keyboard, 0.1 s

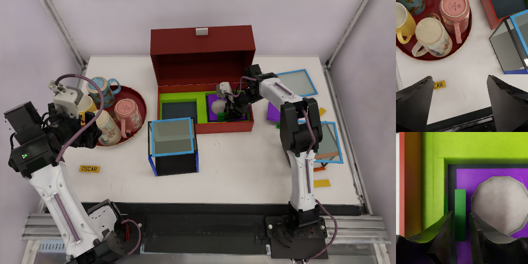R 99 931 599, -76 65 -4, -5 1 100, 23. L -326 675 392, 22 58 79, 96 0 -27, 70. Camera 981, -1 87 49, 100 1 0

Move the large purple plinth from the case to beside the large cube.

R> f1 w1 x3 L> x1
